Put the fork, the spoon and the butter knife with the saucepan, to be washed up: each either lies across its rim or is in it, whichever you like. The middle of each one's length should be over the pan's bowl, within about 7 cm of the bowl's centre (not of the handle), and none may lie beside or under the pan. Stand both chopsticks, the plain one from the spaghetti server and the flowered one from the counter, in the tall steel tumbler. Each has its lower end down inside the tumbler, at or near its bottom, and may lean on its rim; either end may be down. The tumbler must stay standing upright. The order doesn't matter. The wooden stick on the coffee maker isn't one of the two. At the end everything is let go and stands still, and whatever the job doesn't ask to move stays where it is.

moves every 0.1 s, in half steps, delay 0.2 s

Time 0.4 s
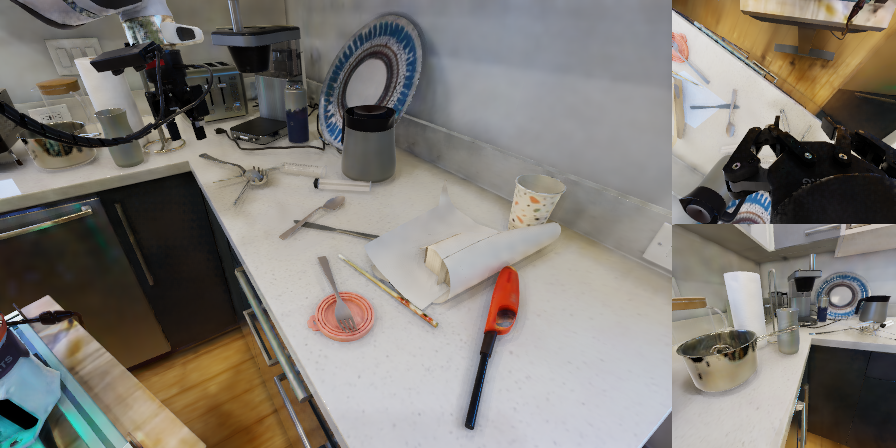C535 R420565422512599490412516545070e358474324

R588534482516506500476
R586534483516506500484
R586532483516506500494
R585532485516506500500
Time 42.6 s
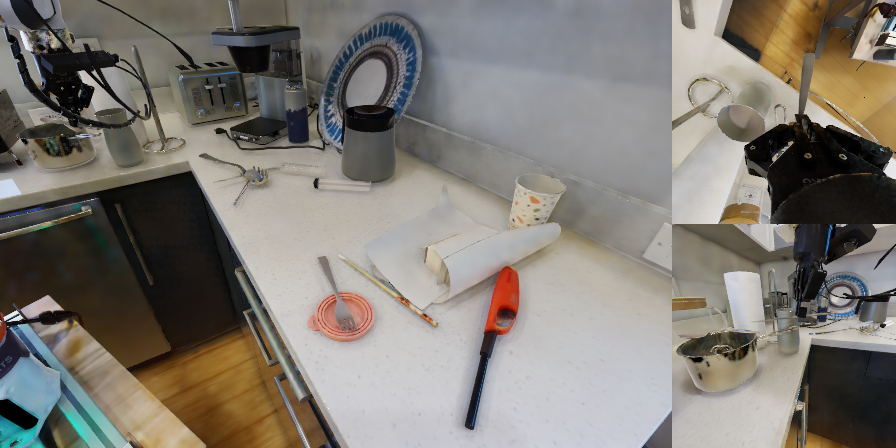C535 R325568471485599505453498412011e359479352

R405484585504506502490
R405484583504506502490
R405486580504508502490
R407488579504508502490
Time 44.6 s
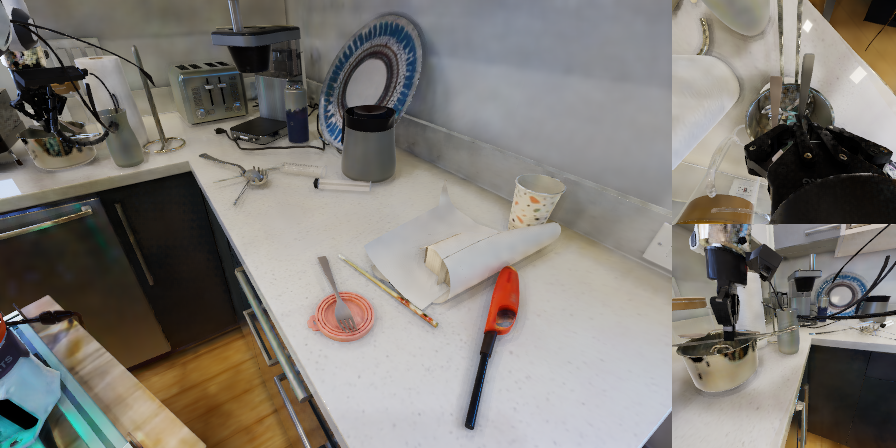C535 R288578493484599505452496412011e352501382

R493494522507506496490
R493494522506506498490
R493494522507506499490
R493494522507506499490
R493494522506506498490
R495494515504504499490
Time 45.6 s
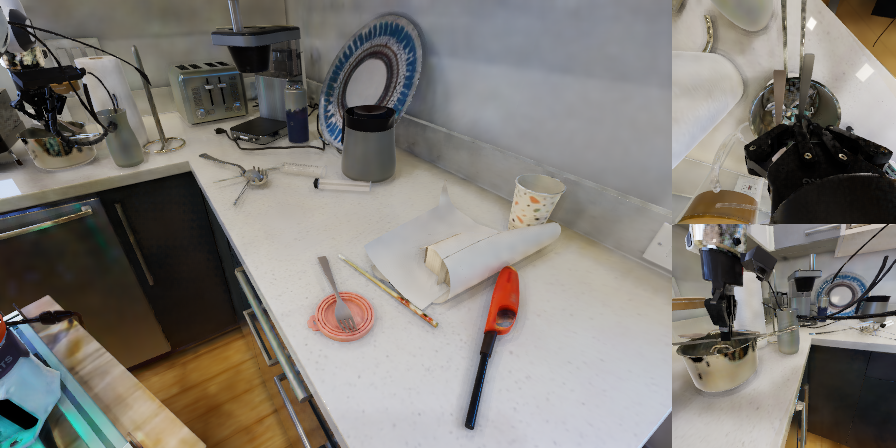C535 R286578495485599508450500414011e351501383

R502494499
R500496497
R500498497
R502498496
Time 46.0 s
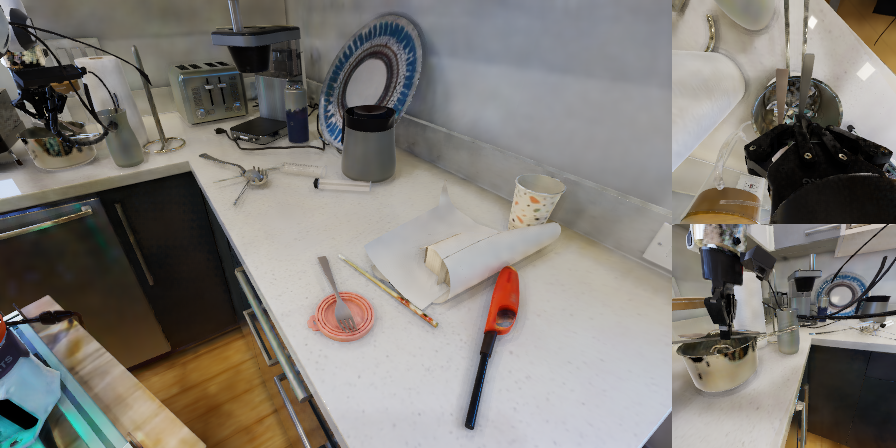C535 R287578496485598509449500414011e351502383

R502498496
R502498496
R502498496
R502498496
R502498496
R502498496
R502498496500500500514
R502498496500500500512
R502498496500500500512
R502500496
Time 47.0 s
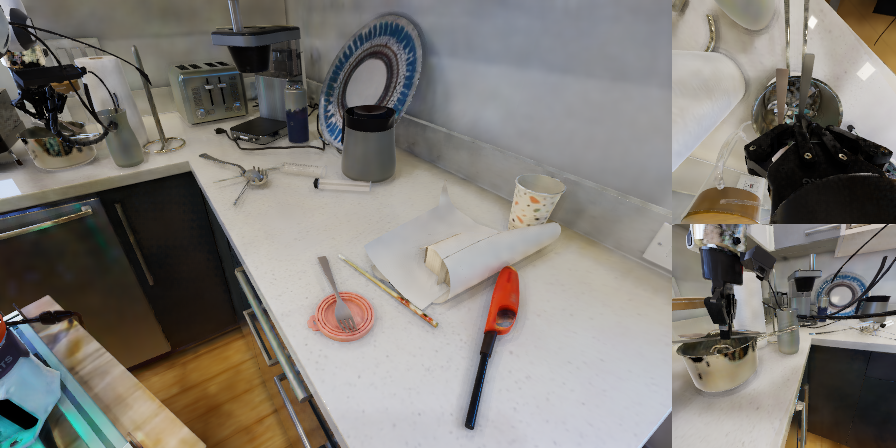C535 R287578496485598509449500414015e351502383

R502502496
R500502494
R500502494
R500502494
R502502496
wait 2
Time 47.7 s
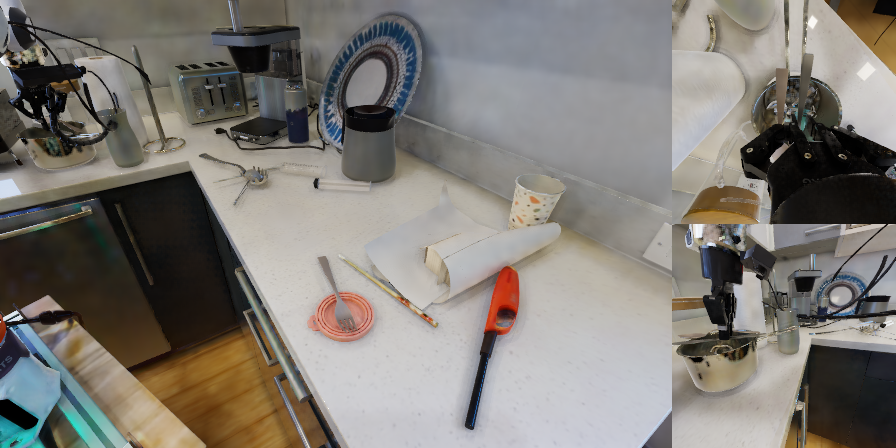C535 R287577496485598509449500414023e351502383

hold
hold
hold
hold
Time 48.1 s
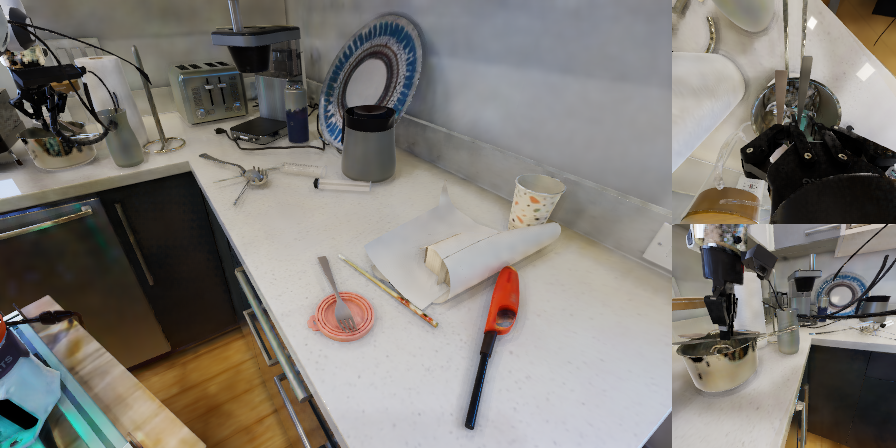C535 R287578496485598509449500414023e351501383

R498478501
R498456501
R519446486
R541444467
R563460451
R577476436
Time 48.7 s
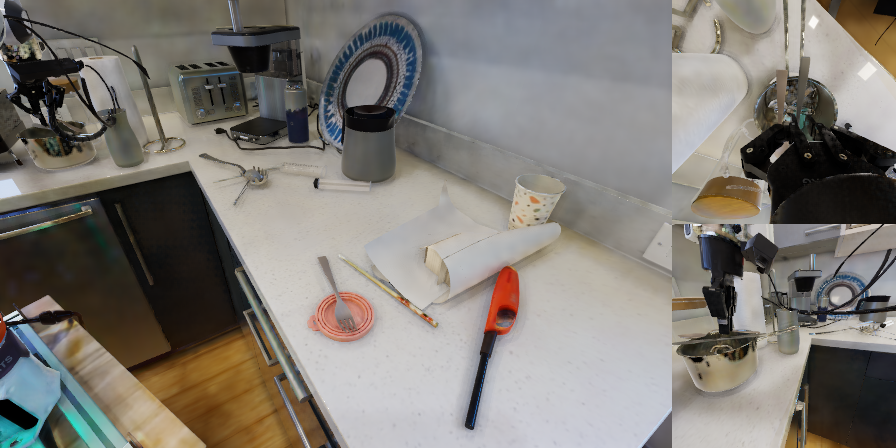C535 R288573495485598510449501414023e352499381

R580488430
R579496429
R576500429500498500500
R574500430
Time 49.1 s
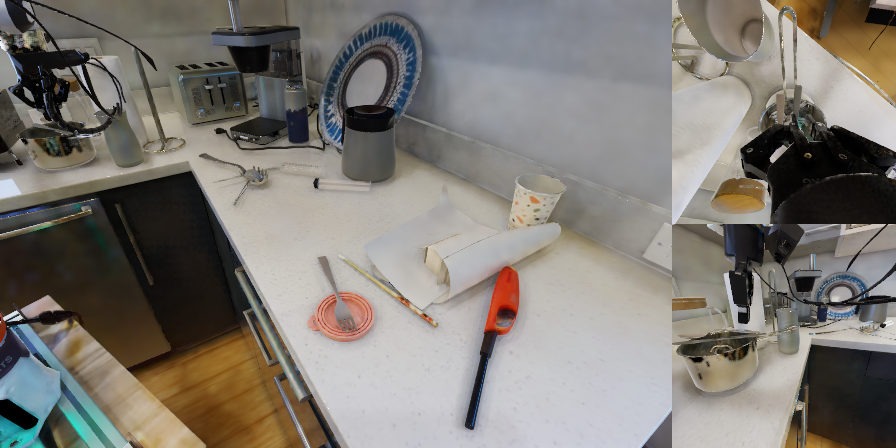C535 R299568488485599509448500415023e356491373

R576500432501502502500
R576498432504504502500
R574498436
R574498436504504502500
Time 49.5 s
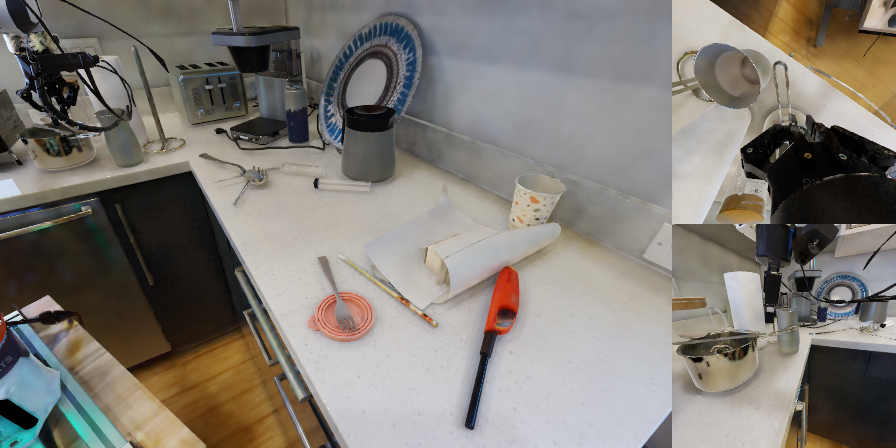C535 R310569479486599508447499415023e359484362

R574498436504506502500
R572496440504508502500
R575496443504508502500
R575494443505508503500
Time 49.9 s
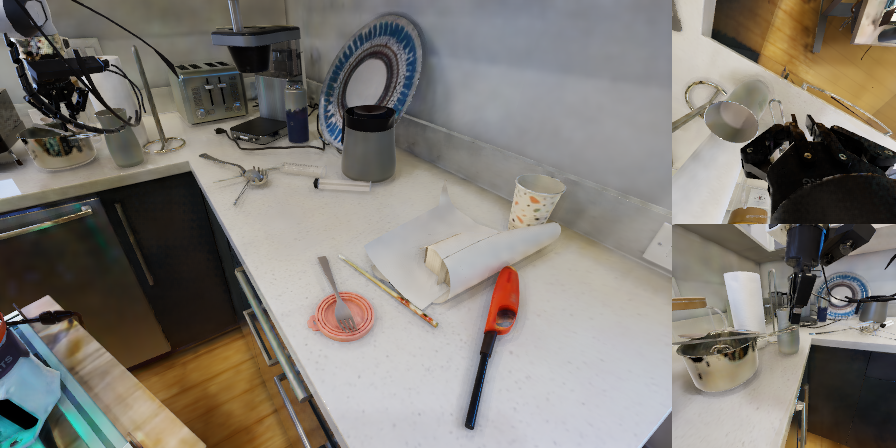C535 R322571469486599508443498418023e359479350

R572494445507506502500
R573492447507506502500
R570492447507506502500
R570492450505506503500
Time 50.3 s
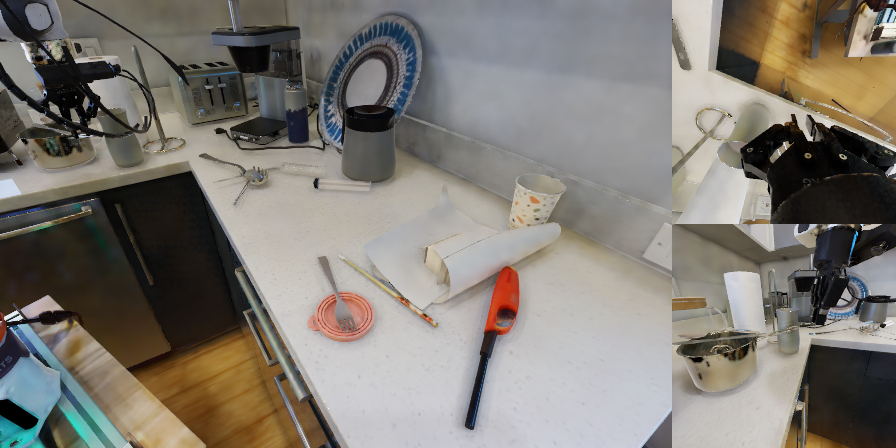C535 R334572460487599508438498422023e357476340

R570492450505506503505
R570492452505506503505
R567492455508506503500
R567492455508506503500
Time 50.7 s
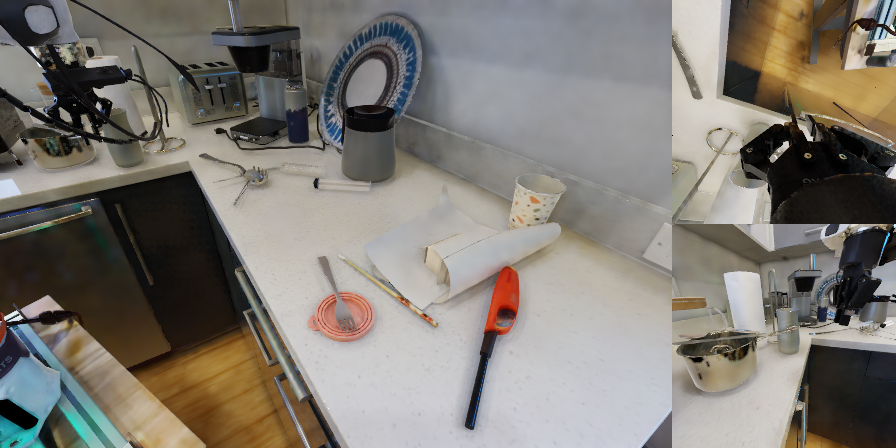C535 R347573451488599508434498425026e355475330

R567494455508506503500
R567492455508506503500
R567492458508506503500
R568492459507506502500
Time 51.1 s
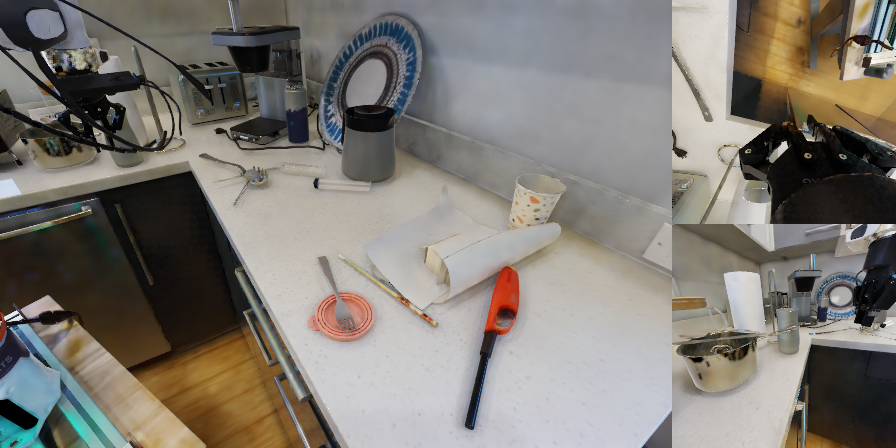C535 R359575442489599509429499430028e353474322

R567492461507504502500
R568494462505504503500
R569494464507504505500
R569494464507506505500
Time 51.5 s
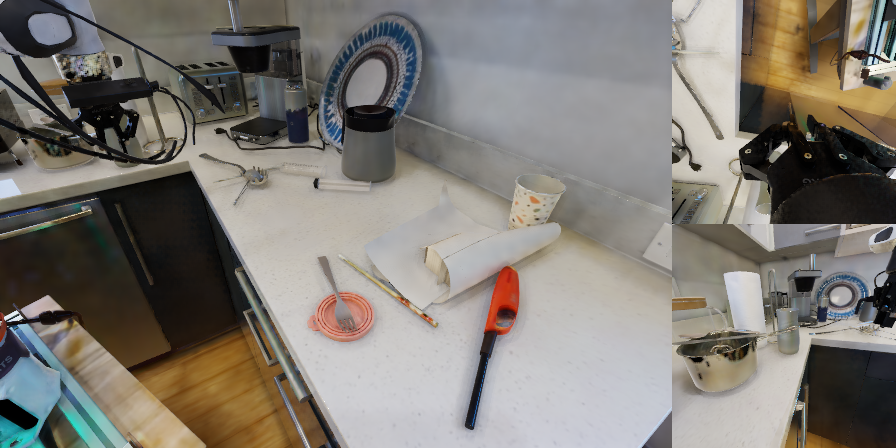C535 R370576433490599510425499434028e351475315

R571494462507506502500
R572494464507506502500
R573494465507504502500
R576496466506504500500
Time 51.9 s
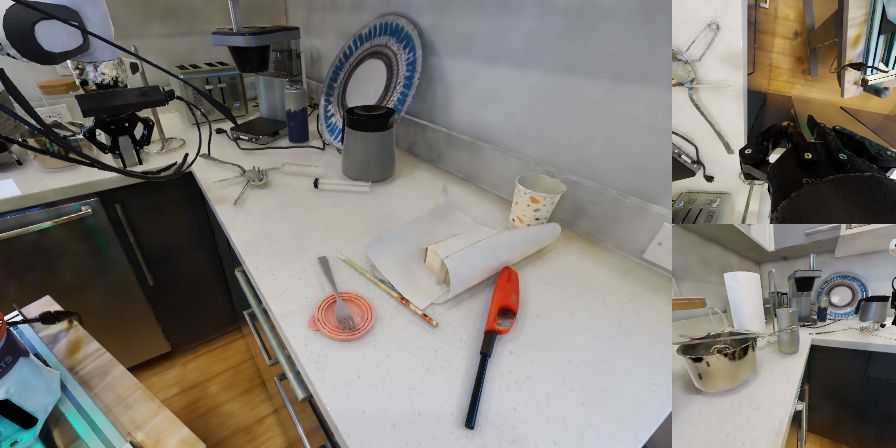C535 R382578425489599511421498439028e350476311

R579496466506504500500
R580496465506504498500
R583496465505504496500
R585496463505504496500
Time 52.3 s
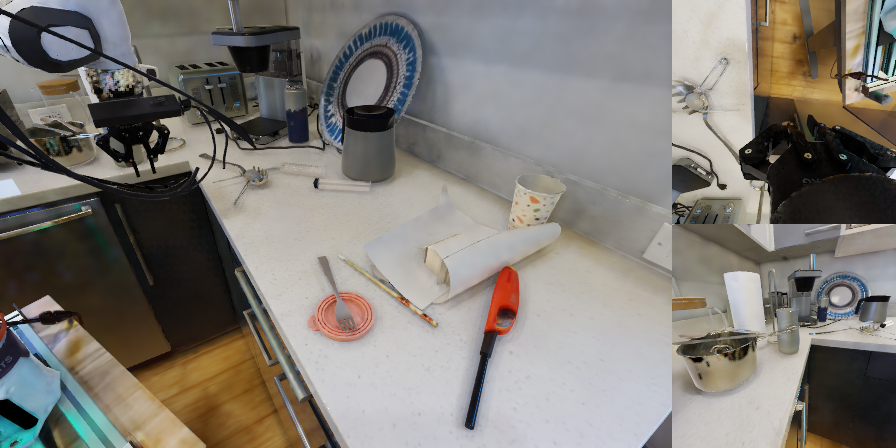C535 R391580418489599512418498443028e349476308

R586494465505504496500
R588494464505504496500
R590494464503504497500
R589494465503504497500
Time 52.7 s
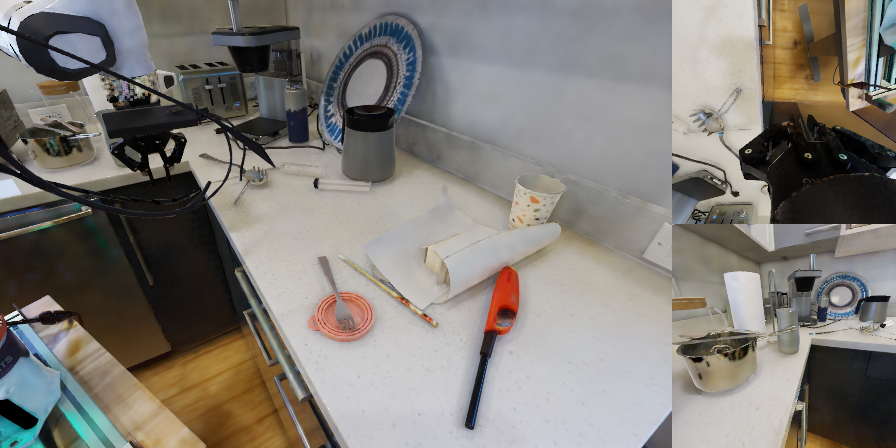C535 R404581409490599513414498448028e348477306

R590494464503504497500
R593496464503504497500
R593498464503504497500
R596500464503504497500
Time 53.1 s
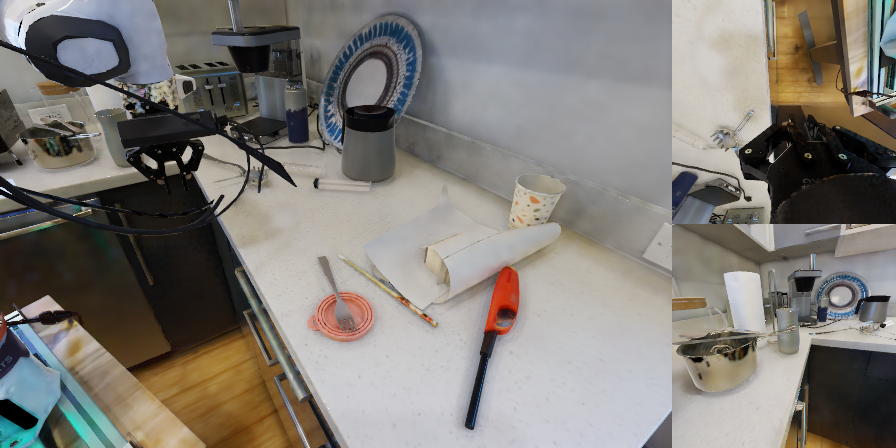C535 R416582401491599514412498453028e348477306

R599500464500504497500
R602500465500504497500
R605498465500504497500
R609496466500504497500
